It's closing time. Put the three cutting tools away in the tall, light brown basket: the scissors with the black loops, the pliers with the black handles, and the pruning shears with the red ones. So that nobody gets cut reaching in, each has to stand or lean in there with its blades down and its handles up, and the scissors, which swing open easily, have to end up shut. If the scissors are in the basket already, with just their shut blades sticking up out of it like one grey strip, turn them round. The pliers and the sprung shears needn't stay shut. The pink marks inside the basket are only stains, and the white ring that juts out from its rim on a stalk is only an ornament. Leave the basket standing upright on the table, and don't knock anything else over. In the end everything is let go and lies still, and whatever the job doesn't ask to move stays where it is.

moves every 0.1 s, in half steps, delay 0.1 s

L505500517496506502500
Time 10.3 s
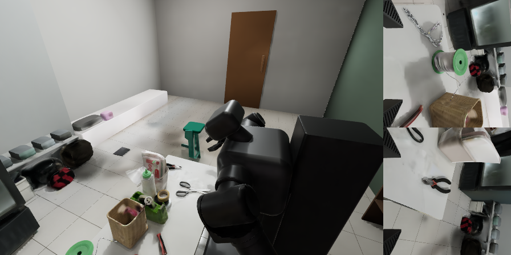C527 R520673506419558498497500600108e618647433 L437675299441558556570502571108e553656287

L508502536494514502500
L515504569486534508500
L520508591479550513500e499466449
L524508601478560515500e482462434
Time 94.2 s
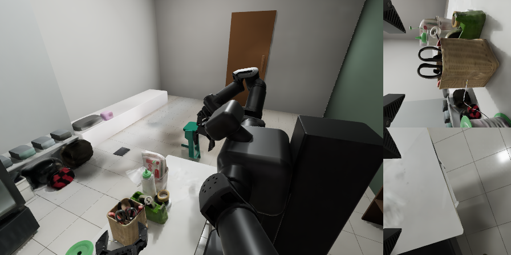C527 R516669490492600495574503433106e584555494 L438649346467528590406498466096e515575250

hold
hold
hold
hold
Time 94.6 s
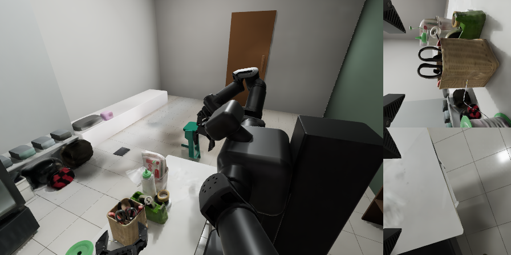C527 R516669490492600495574503433106e584555494 L438649346467528590406498466096e515575250

hold
hold
hold
hold
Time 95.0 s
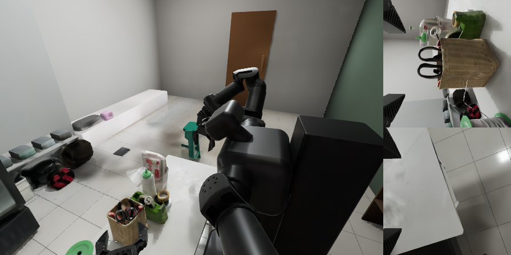C527 R516669490492600495574503433106e584555494 L438649346467528590406498466096e515575250

done
